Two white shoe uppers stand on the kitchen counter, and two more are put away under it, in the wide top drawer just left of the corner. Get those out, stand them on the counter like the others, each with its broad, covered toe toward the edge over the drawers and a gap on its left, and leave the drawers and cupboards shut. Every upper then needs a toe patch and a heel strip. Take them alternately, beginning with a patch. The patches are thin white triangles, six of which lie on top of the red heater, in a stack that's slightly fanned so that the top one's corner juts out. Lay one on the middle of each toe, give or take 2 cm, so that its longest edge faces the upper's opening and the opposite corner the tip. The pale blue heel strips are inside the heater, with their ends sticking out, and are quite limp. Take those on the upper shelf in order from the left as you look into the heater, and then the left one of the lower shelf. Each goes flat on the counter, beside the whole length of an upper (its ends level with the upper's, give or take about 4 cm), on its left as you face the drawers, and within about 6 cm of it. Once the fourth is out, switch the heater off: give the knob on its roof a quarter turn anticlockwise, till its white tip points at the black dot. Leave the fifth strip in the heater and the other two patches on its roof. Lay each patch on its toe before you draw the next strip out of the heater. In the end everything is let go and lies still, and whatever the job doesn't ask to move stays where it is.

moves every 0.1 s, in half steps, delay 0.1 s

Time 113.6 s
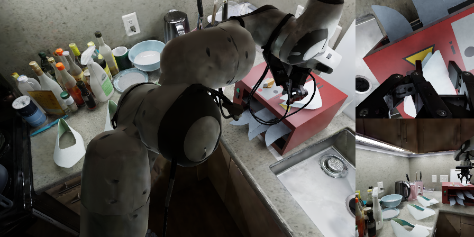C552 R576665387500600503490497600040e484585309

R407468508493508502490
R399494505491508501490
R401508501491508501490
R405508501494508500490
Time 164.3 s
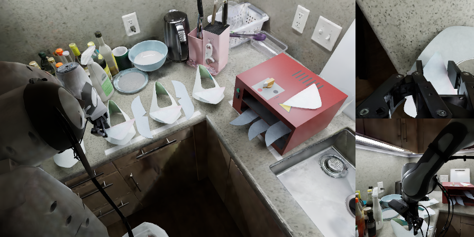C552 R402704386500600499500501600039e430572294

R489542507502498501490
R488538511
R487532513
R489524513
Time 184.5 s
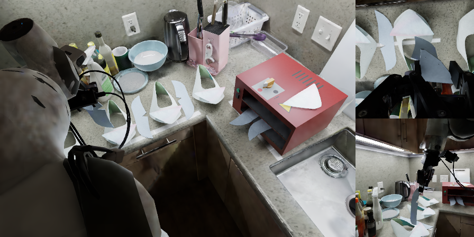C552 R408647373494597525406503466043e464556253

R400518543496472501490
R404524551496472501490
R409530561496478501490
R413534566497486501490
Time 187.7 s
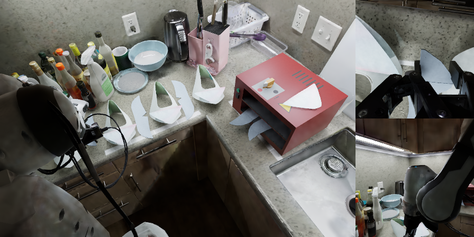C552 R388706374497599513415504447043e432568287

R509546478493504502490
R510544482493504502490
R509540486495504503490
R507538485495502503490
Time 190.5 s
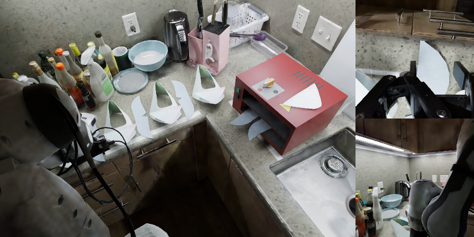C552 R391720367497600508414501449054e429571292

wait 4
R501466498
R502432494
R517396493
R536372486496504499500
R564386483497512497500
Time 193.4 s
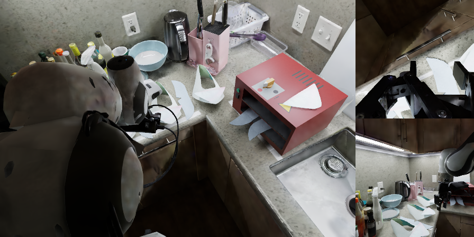C552 R452685373497600508400497509054e459557268

R600468503492532498500
R600470503492532498500
R599470505493532496500
R599470505493532496500
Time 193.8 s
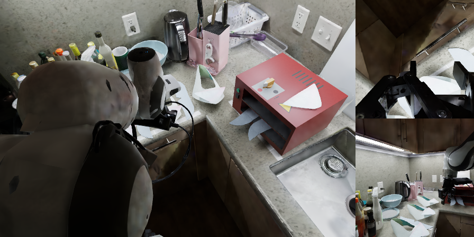C552 R467681374498600508403496524054e461557267

R599470505490532497500
R601472506490532497500
R603472506490532497500
R603476508490534497500
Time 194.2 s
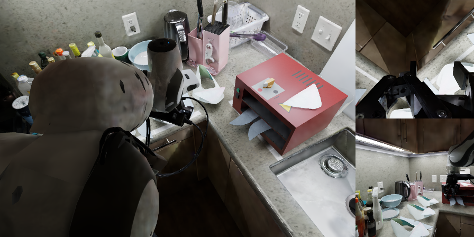C552 R481676375498600508408495538054e463557266

R602478510490534497500
R571488508490526497500
R570490510490526497500
R574488511490528499500
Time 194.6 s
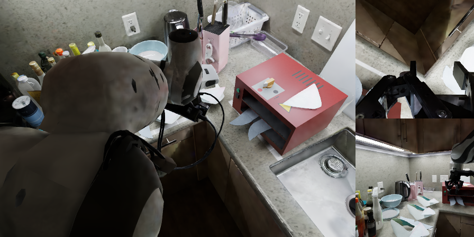C552 R493673376499600508413496549054e464558267

R589484512490530499500
R599480511490532499500
R603480513490534499500
R603480514490534499500
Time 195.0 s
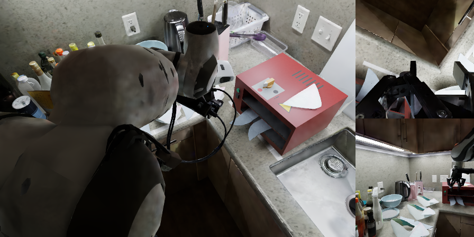C552 R506669377500600507420496560054e465558270

R603480514490534499500
R602482516490534499500
R602482516489534501500
R602482516489534501500
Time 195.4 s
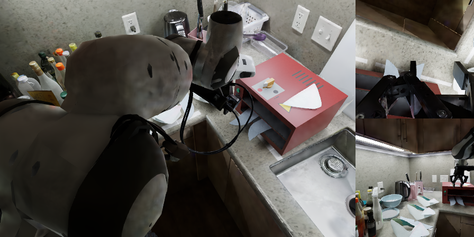C552 R520665379500600507430495572054e465560276

R603484514489534501500
R604486515490534499500
R604490517490534499500
R602492516488534498500
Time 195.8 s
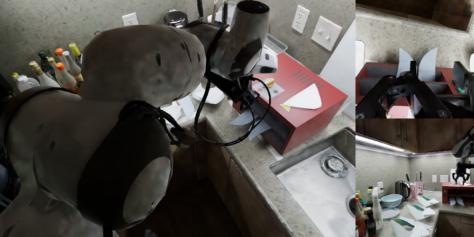C552 R534662380500600506442495581054e467562283

R602496516487534500500
R604498517487534500500
R606500518489534501500
R608502518489534501500
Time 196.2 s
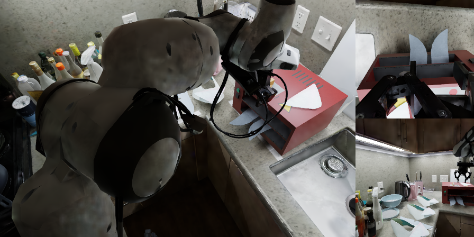C552 R548660382500600505455495589054e470567291

R606504518489534501504
R606506518487534500500
R577506515488526498500
R571508515490524499500
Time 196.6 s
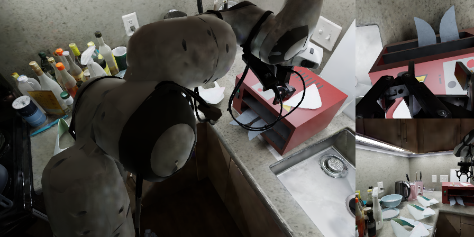C552 R562660383499600505468495595058e475573299

R563506514490522499500
R561504513491522501500
R549502510491518501500
R544504508491516501500
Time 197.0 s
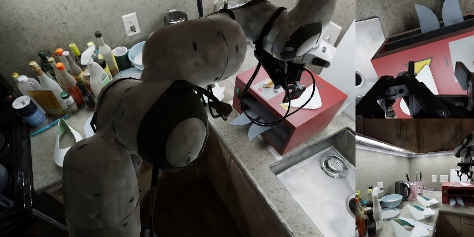C552 R571660385500600504476496597058e480579304

R537506508492514499500
R533506509492514499500
R531506508491514501500
R528504505493512502500
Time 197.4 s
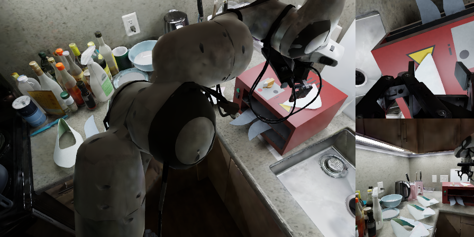C552 R575660385500600503481497598058e483582307

R528504505493512502500
R526504504493512502500
R523506506493512502500
R517506506494510500500
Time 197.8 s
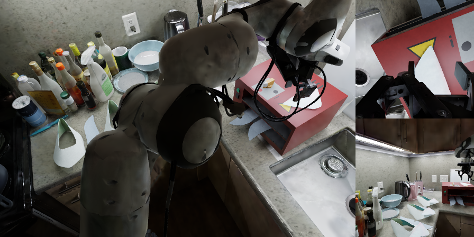C552 R579660386500600503484497599058e486585308

R511506504494508500500
R505506504493506502500
R503504503493506502500
R504504501493506502500
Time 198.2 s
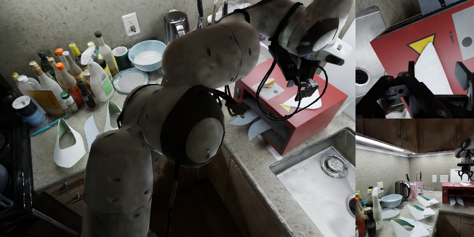C552 R580660386500600502485498599058e487587309

R504504501496506501500
R506504500496506501500
R504504499
hold
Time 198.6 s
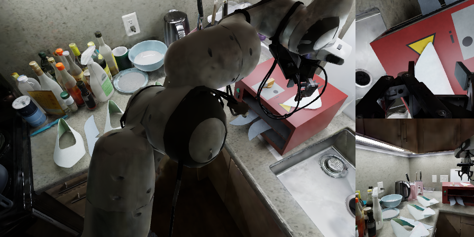C552 R580661386499600501487499599058e488588310

hold
hold
hold
hold
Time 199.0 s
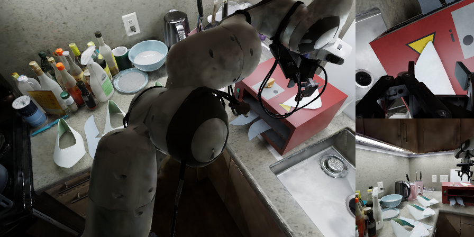C552 R581661386499600500488500599058e489589310

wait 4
R497516497500496500500
R497534497
R497548495500494500500
R499558496501492498500
R504560499501492496500
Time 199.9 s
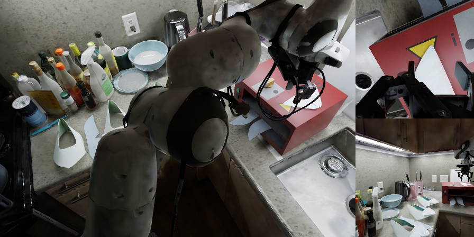C552 R580664386498600499488501599058e489589311

R504560499501494496500
R504542501501494496500
R503526503504494495500
R505512504504494495500
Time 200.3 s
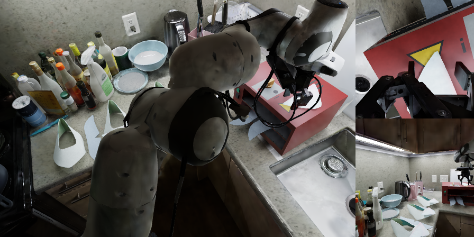C552 R580671385498600498487502599058e489591311

R503506503504496495500
R501504503503496497460
R501506503503496497460
R500504500503496497460
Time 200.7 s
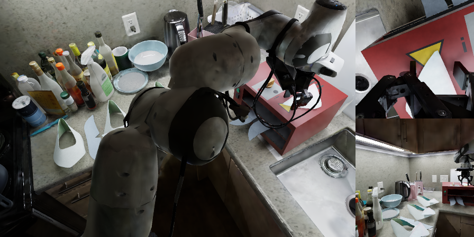C552 R580672386498600498486501599055e489591312

R498502499503498499460
R497500497502500501460
R497500497500500500460
R497500497500500500460
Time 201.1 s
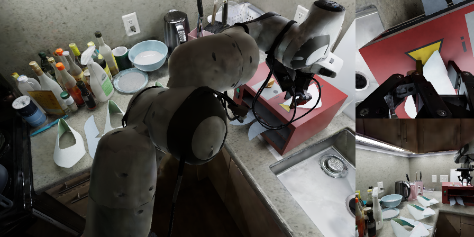C552 R581673386500600500485500599039e488590312

hold
hold
hold
hold
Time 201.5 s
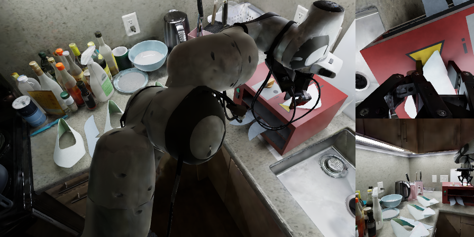C552 R580673386500600500484500599039e487589311

R500466500
R499434502
R475414498
R449406496
R421432489
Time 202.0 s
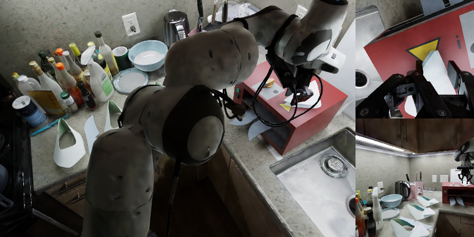C552 R579666386501600501484499599039e486587310

R402462485495504503490
R395488479495506503490
R395500479497506501490
R400504478498506499490
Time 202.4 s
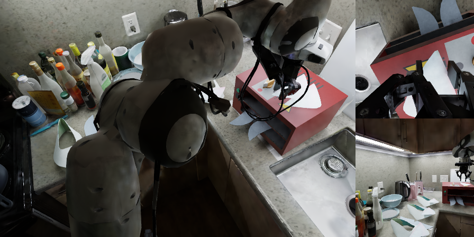C552 R566660386499600500483500599039e479579306

R402502477498506499490
R404500477500506500490
R404496479501506498490
R406496480501506498490
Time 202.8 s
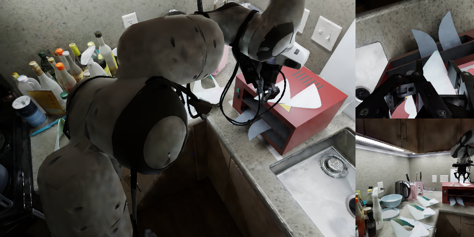C552 R552662384499600499484501599039e471572299

R406494480501506498490
R406496480503506499490
R408496480503506497490
R409496481503506497490
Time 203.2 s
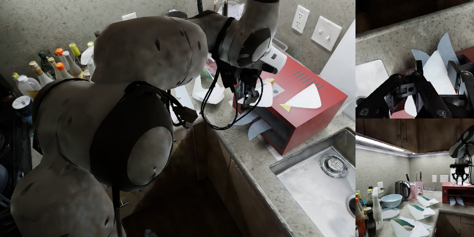C552 R537663382499600499485501599039e467566292

R409496483503506499490
R408498485503506499490
R409498487503506497490
R411500488501506496490
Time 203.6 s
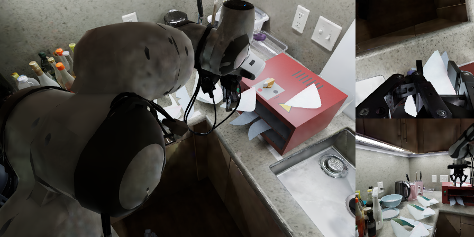C552 R523665380498600499486501599039e464562283

R411500490501506496490
R411500490503506497490
R413500490503506497490
R415498491503506497490
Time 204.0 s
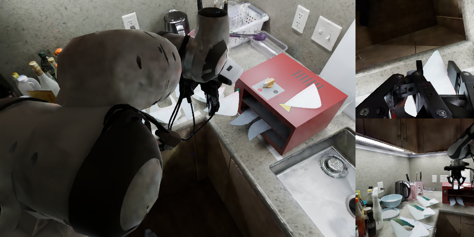C552 R508667378498600498486501599039e463560277

R415498491503506497490
R416498492503508497490
R416498492503508497490
R418500492503506497490
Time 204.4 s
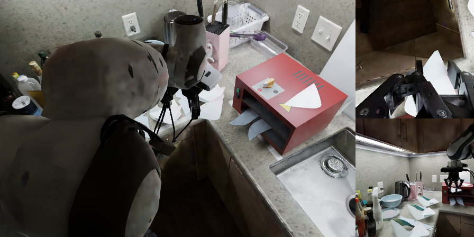C552 R493669377498600498487501599039e463558271

R418500494504506495490
R418500494504506495490
R418500494504508495490
R418500494503508497490
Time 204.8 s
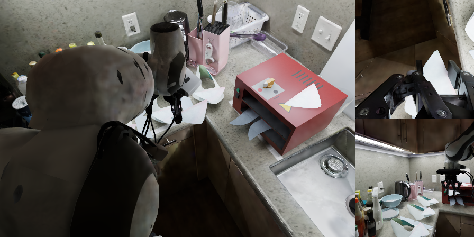C552 R479671375498600499487501599039e463558267

R419500497503508497490
R421500497503506497490
R420500499503506497490
R420502499504506495490
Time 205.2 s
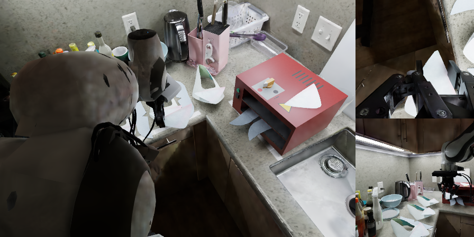C552 R467673373498600499488501599039e462557265

R418502499504508495490
R418502501503508497490
R418502501503508497490
R418502501503508497490
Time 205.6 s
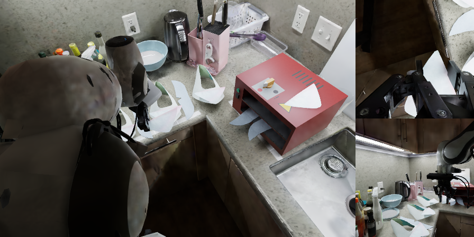C552 R451676371498600499489501599039e460557265

R417502502503508497490
R415504504503508499490
R414506506503508499490
R412508507501508498490
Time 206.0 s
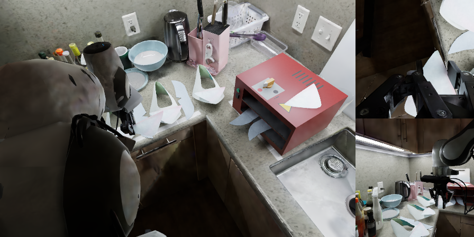C552 R438677369499600499489501599039e458557265

R409510508501508498490
R406512510500508500490
R406514511500508500490
R405514513500508500490
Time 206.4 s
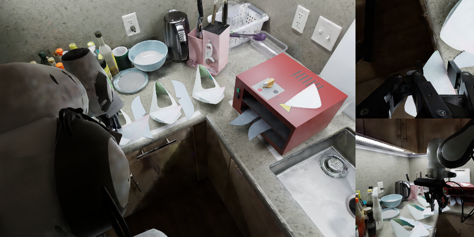C552 R424679366500600499490501599039e455557266

R404512517500510500490
R401512518500510500490
R401512520500510500490
R398512522500508500490
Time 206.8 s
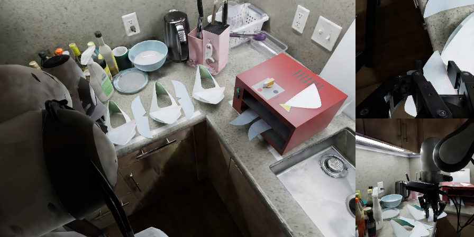C552 R411681364500600499491500600039e451558268

R398514522500508500490
R396514521500508500490
R395514520500510500490
R395514520500510500490
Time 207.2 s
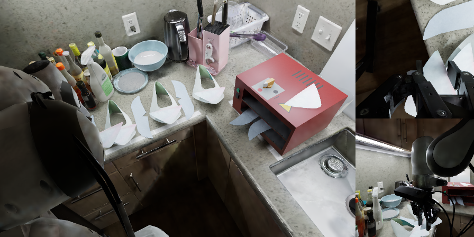C552 R397683363500600500491500600039e447559272

R393514520500510500490
R393516520500508500490
R391516519499508502490
R391516519499508502490
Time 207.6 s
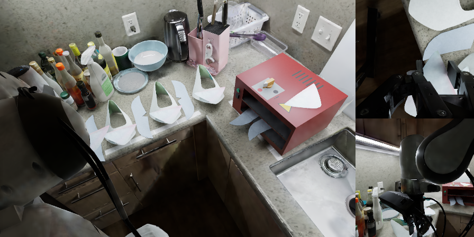C552 R384685361500600500492500600039e441561276

R389516518499508502490
R389518518499510502490
R388518516500510500490
R389524517498510499490
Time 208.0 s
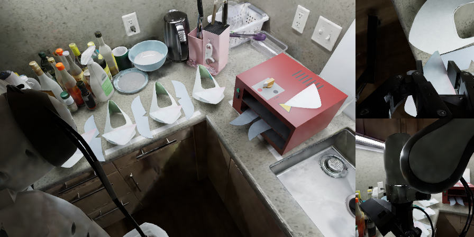C552 R370688360500600500493500600039e435564279

R391530517498508499490
R420524520498508499490
R436534521498508499490
R446540523498508499490
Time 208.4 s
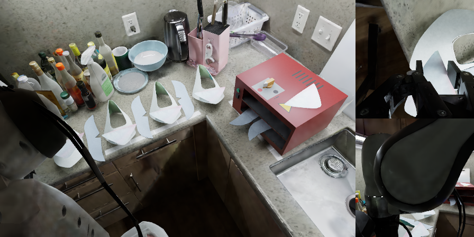C552 R357691359499600500494500600039e429567283

R451542522500508500490
R457532522500506500490
R463532522500506500490
R470528522500506500490
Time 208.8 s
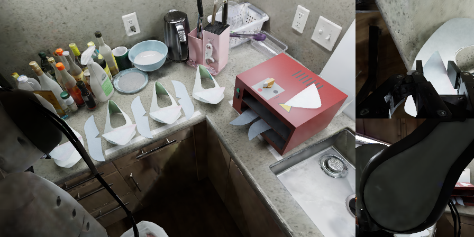C552 R353697359500600499494501600039e425570286

R474526523502506501490
R476526522502506501490
R477524520502506501490
R479522520502506501490
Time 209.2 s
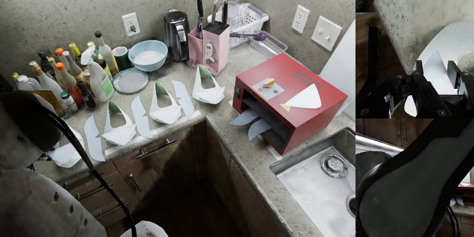C552 R352700359500600499494501600039e423572288

R479522520502506501490
R479520520502506501490
R479514520
R479510520
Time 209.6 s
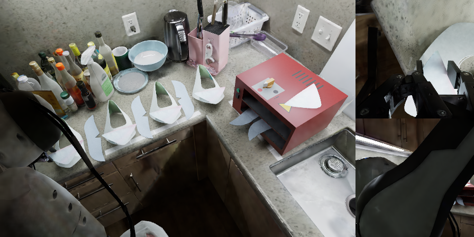C552 R352703359500600499494501600039e422573289

R481504521
R481502521
R481502521
R481502519
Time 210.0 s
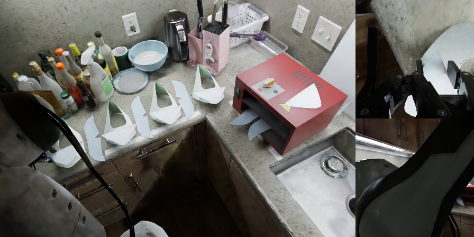C552 R351704359500600499494501600038e422573289

R484504518
R490504511
R496504507
hold
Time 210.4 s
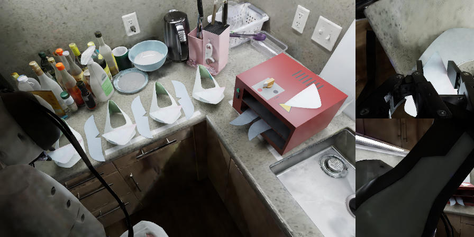C552 R349704361499600500497500600038e420575290

R504498499
R505496497
R505496497
R506496496
R506496496
R506496496
R505496497
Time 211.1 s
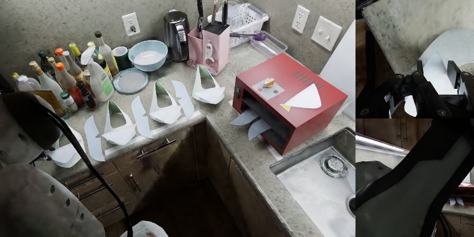C552 R349705362500600501497499600038e420575291

R503494497
R503494497
R503494499
R503496499
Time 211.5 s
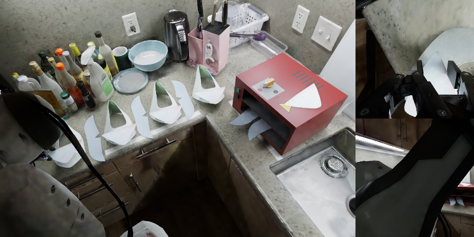C552 R349705362500600500497500600038e420575291

hold
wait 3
R500512500
R497522501
R494530504
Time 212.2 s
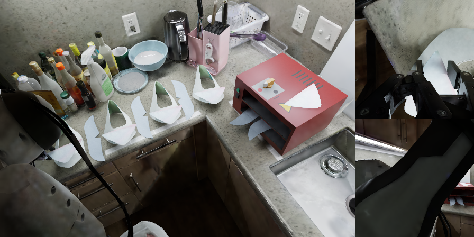C552 R349704362500600500497500600038e420575291

R491540508500502500490
R491536510
R488528511
R485520514
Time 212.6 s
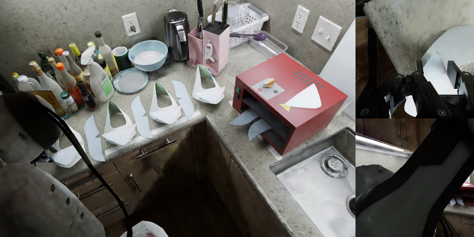C552 R350707361501600499497501600038e420576291

R484514518
R482512517503502505527
R482512517503502505527
R485512514503502503527
